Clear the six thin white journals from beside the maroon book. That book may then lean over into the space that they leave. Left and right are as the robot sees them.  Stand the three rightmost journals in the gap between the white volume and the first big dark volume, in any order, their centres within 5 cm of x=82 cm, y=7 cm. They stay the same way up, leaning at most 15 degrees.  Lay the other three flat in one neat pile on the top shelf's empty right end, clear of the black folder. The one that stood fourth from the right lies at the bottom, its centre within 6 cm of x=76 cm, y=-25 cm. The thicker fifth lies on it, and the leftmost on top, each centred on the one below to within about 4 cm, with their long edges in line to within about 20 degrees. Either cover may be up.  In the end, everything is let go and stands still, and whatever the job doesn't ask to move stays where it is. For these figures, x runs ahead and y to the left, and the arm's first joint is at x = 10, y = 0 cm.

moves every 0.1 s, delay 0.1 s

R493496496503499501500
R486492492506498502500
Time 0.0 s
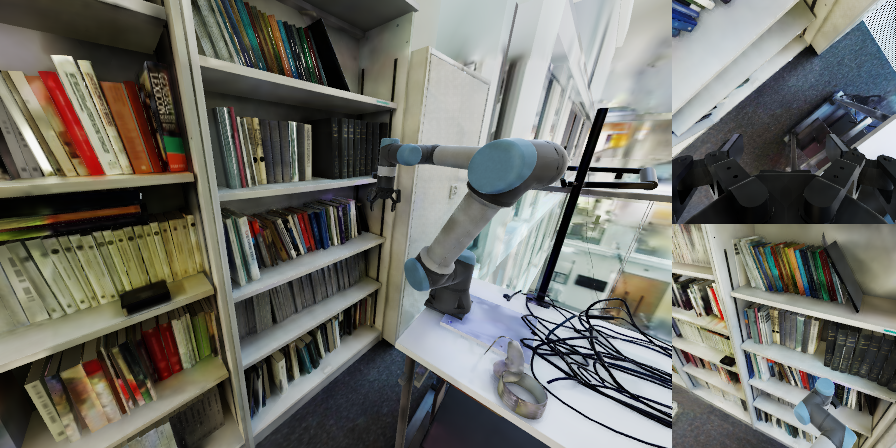C519 R551573500497600503600503508085

R469483483512495505500
R455476475518493508500
R438467466524491511500
R425461458529489513500
R416456453533488515500
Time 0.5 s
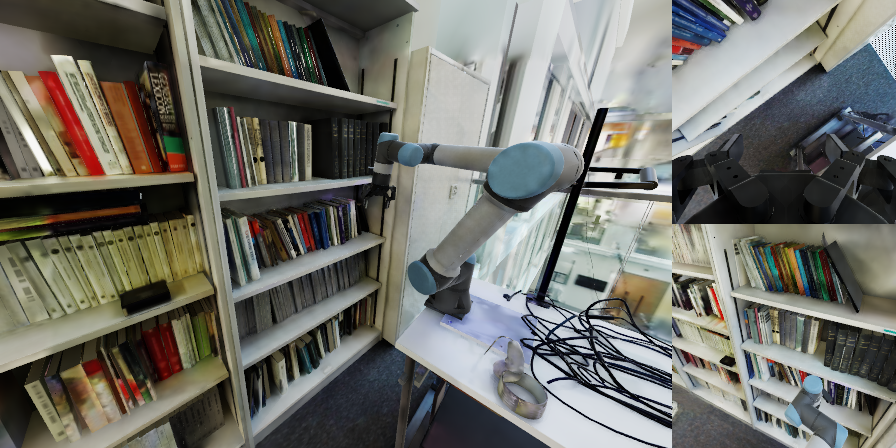C519 R541567496490598517599507514085

R411453449534487516500
R409451447535486516500
R408450446536486517500
R407450445536486517500
R407448445536486517500
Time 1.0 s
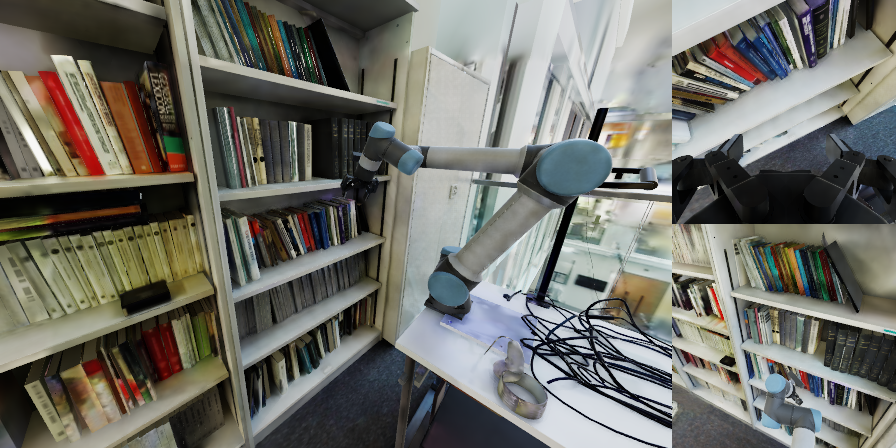C519 R512551480469581550593515533085

R407447444536486517500
R407447444536486517500
R407447443536486517500
R408448443536486517500
R409450445536487516500
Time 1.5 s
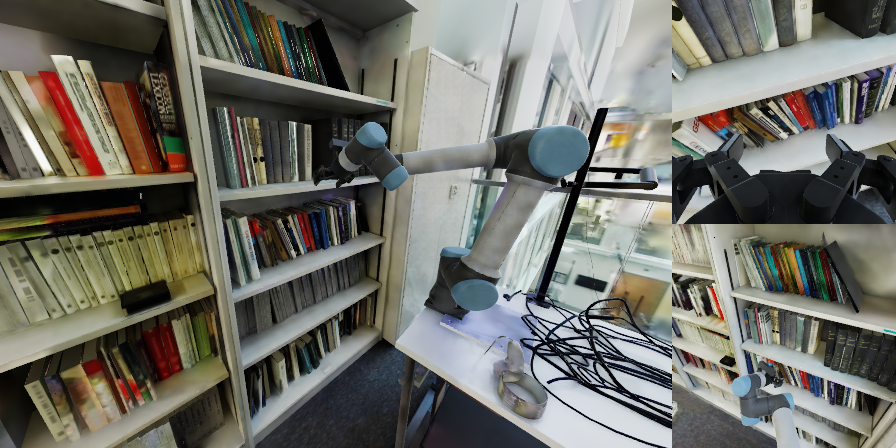C519 R483535464448550569584514553085

R410453448535488515500
R414461457532491513500
R418469466528493511500
R422478477524495509500
R424485485521497508500
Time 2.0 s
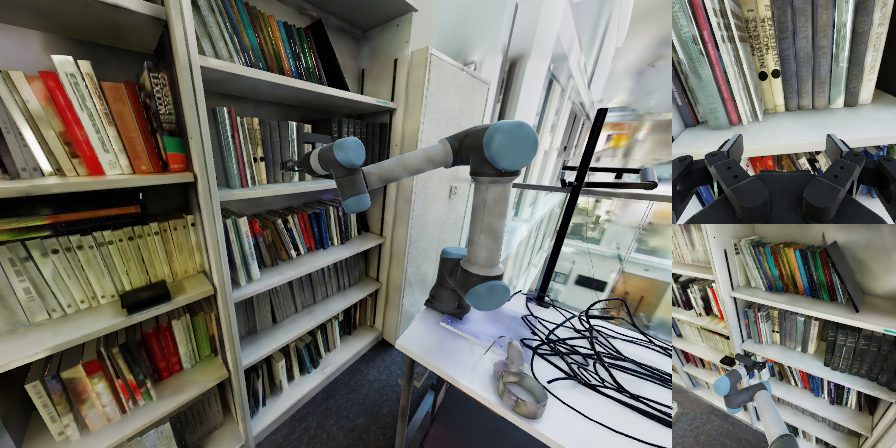C519 R459522452435519574576507565085

R435490491517498506500
R446494495514499505500
R463498497510500503500
R477500498506500502500
R487501498503500501500
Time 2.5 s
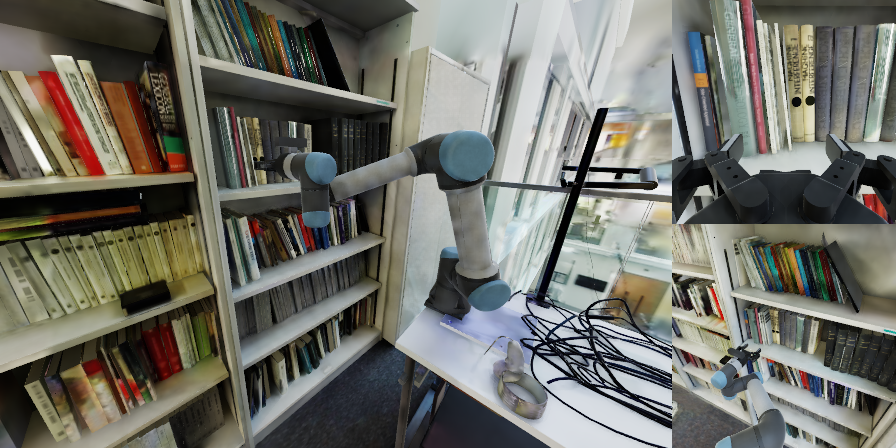C519 R441518449433502574574501567085

R494502498
R497502499
R498502499
R499502499
hold
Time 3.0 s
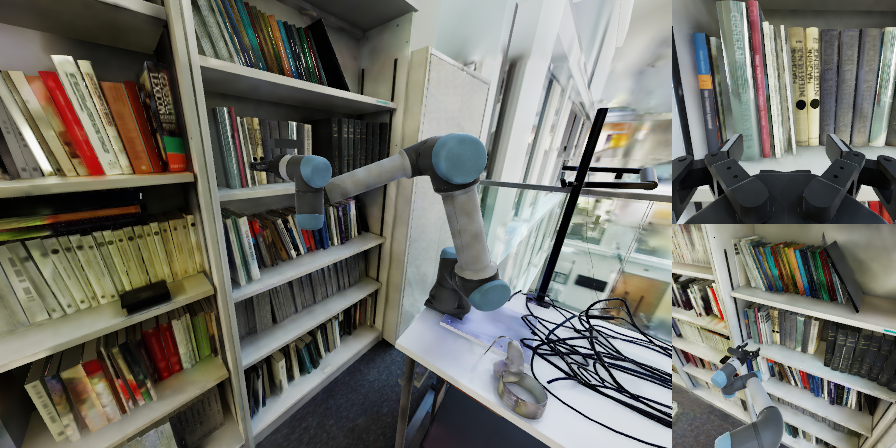C519 R439518449433500574574501567085

hold
hold
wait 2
R495501507501498499460
R490501513502496498460
R480502526503493497460
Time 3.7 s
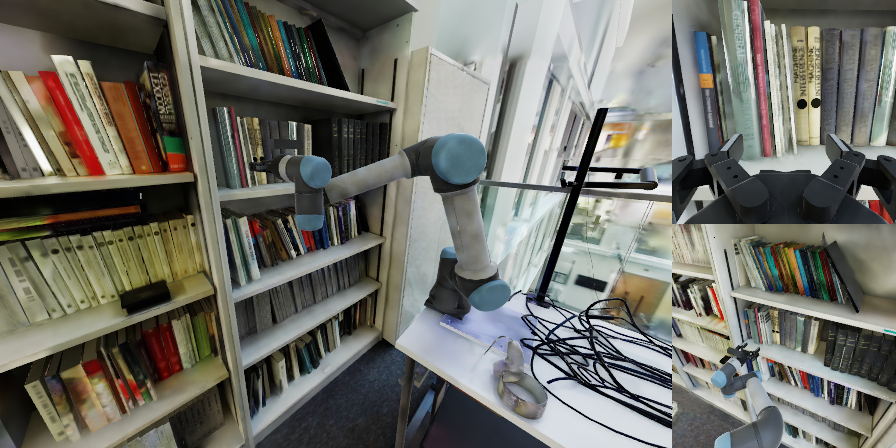C519 R438518449432500574574500568085

R472502538504489496490
R468502545505488496460
R465502548505488495474
R468502545504490496487
R471502541503493497487
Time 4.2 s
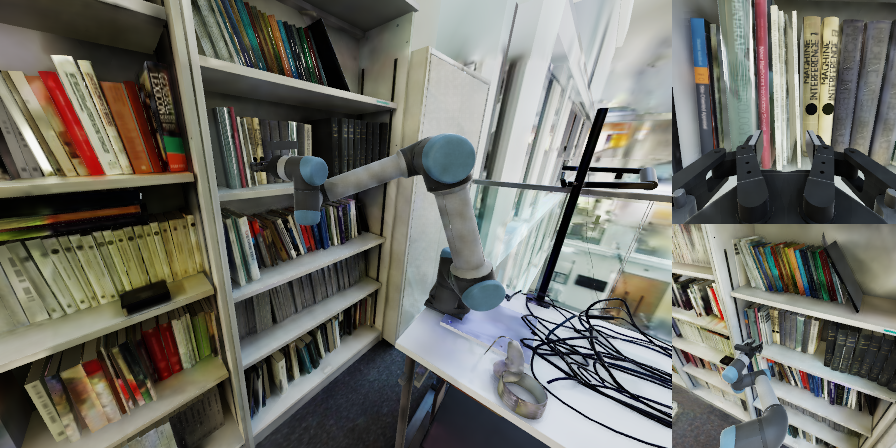C519 R429519460425500566565494575033

R475501535501496498500
R478500531
R482500525
R485500520
R488500517
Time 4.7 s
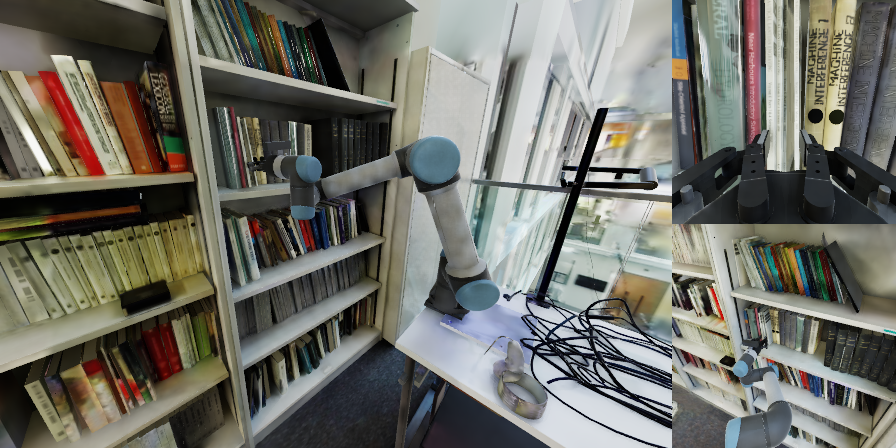C519 R422519468422501563563492578032

R489500515
R491500513
R492500512
R494500510
R496500508
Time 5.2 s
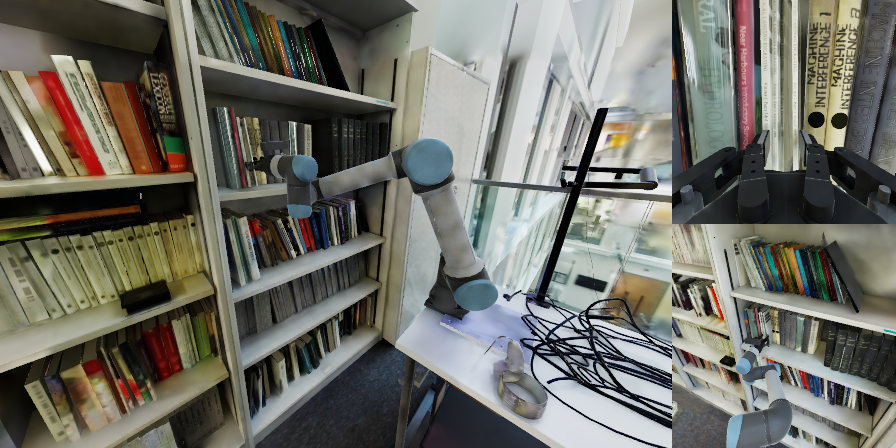C519 R419519472422501563563492578032

R497500506
R498500505
R499500504
R500500502
hold
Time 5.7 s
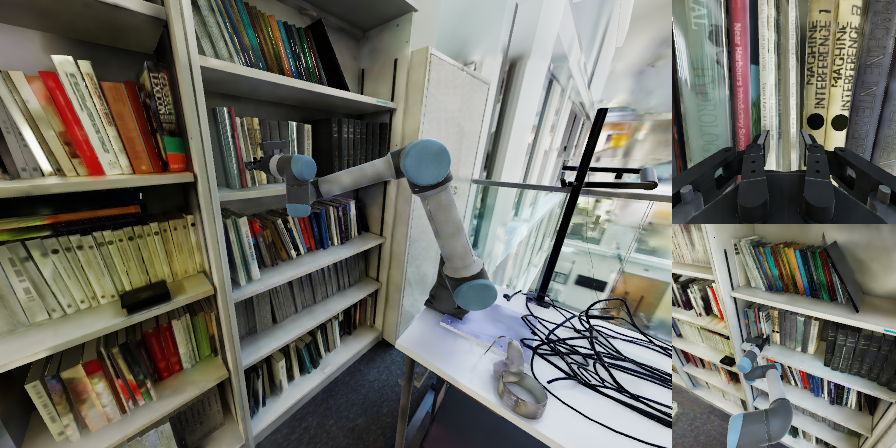C519 R418519473422501563563492578032

hold
hold
hold
R500500499
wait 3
R498500501
R496500503
R494500505
R492500508
R492500509
R492500510
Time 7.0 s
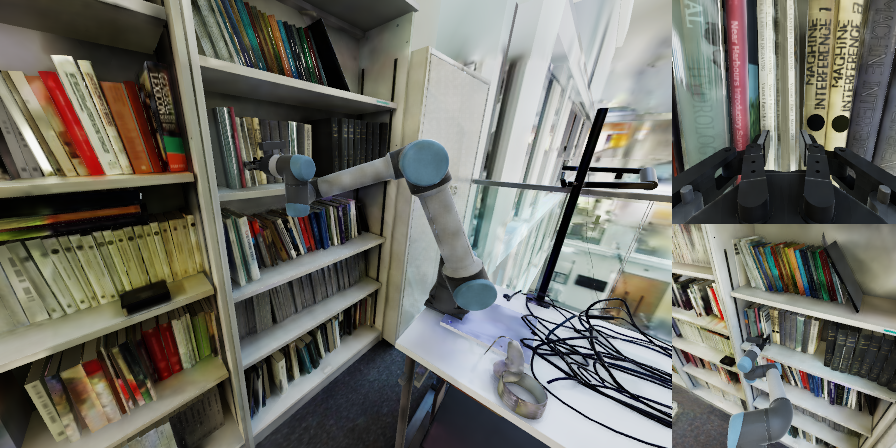C519 R417519474422501563563492578032

R494501508
R495501506
R497501504500503500468
R498501502500506500468
R499501501500509500468
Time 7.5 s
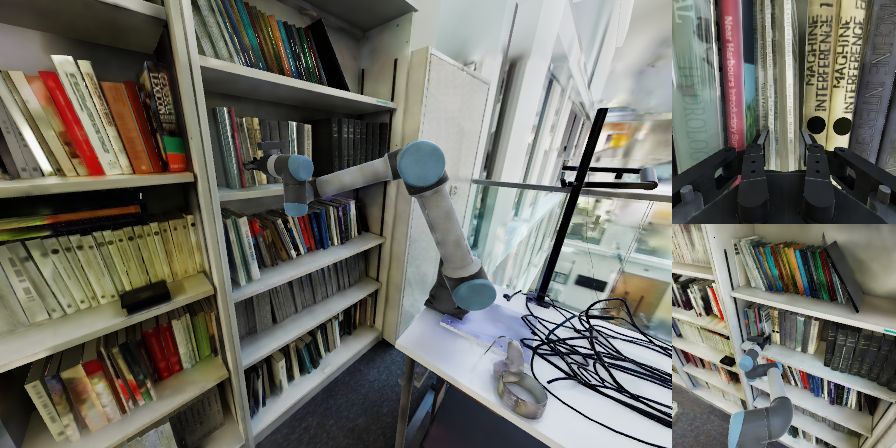C519 R416519476423501564564492577032

R500500499500512500490
R500500499500512500482
R500500498500512500488
R499500498500509500488
R499500498500506500488
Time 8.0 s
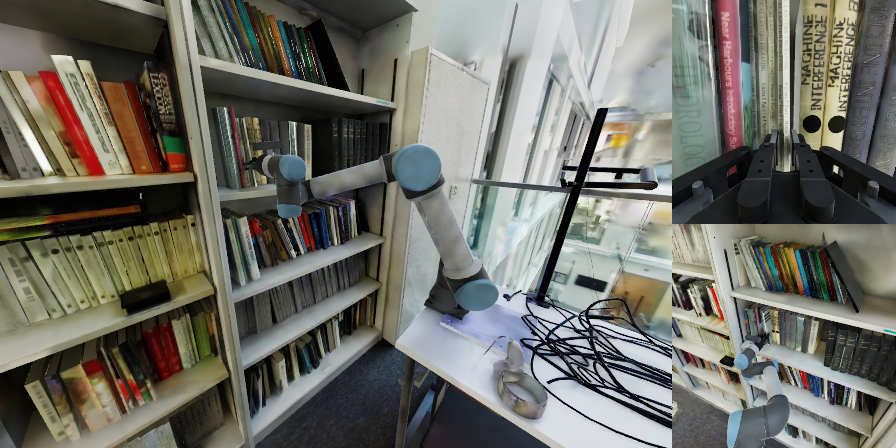C519 R416519476431501573572492569012

R499500498500503500490
R499500498
R499500498
R499500498
hold
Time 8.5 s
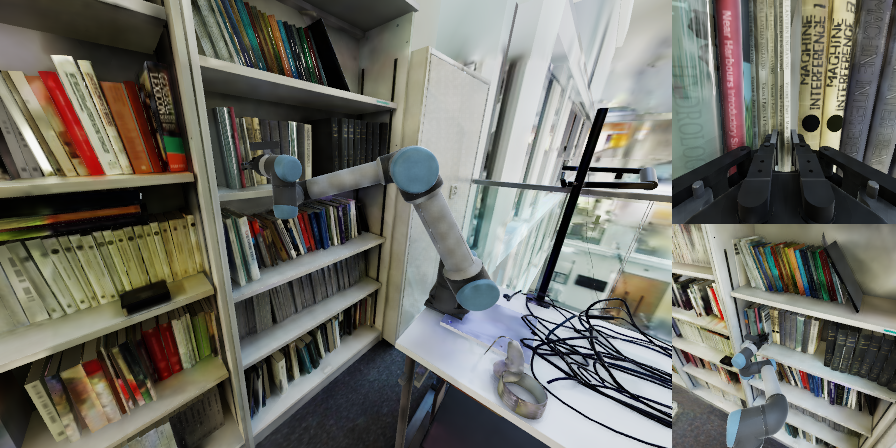C519 R416519476433501575574492566011

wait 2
R501497498
R503494496
R510494489
R516495482
R524495476
R529496472
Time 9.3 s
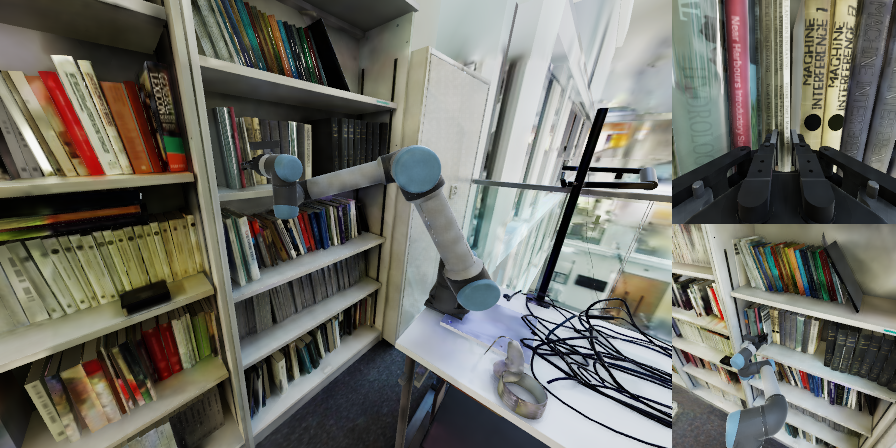C519 R417519473433501574574492567011

R530496472
R529496473
R523496481
R517495488
R511495494
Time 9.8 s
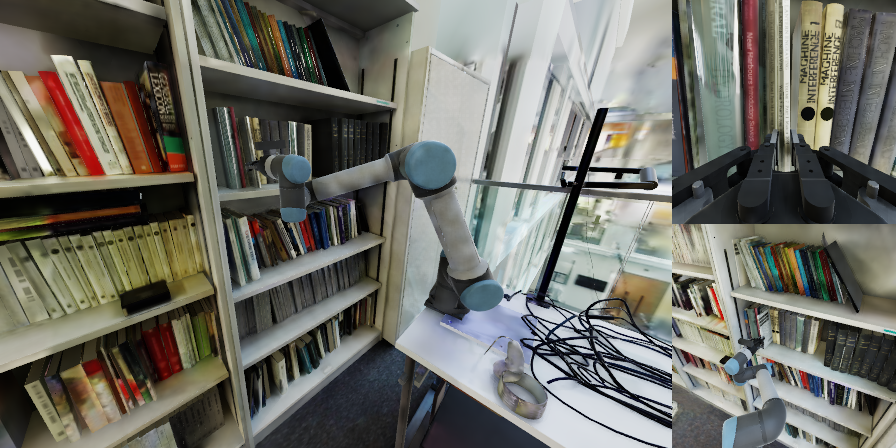C519 R424519465433501574574492567011

R508495497
R506495499501501501517
R505496500501501501517
R504496501500501501517
R503497501500500501517
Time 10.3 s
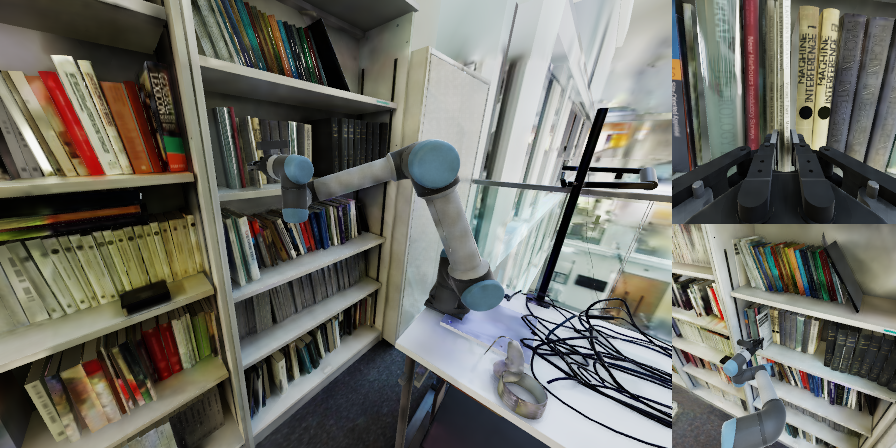C519 R426519464433500575574492566019

R496496506500500501509
R490497511
R482496519
R476496525
R473497527
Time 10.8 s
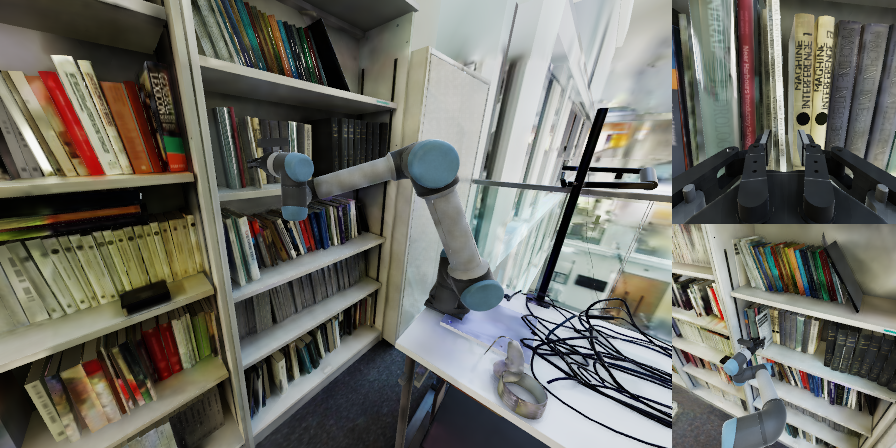C519 R425516466433499575574493566028

R473498527
R479500521
R484502515
R489504509500500498472
R492505506500500498472
